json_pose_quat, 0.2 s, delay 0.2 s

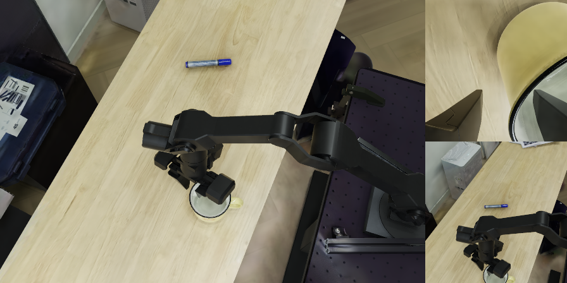R 462 94 70, -6 29 -95, -95 27 14, 34. Camera 335 333 1057, 12 -35 -93, -95 -32 0
{"arm": {"position": [0.462, 0.094, 0.070], "rotation": [0.063, -0.589, 0.794, 0.137], "gripper": 0.034}}

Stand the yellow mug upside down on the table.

{"arm": {"position": [0.427, 0.077, 0.120], "rotation": [0.100, -0.686, 0.716, 0.082]}}
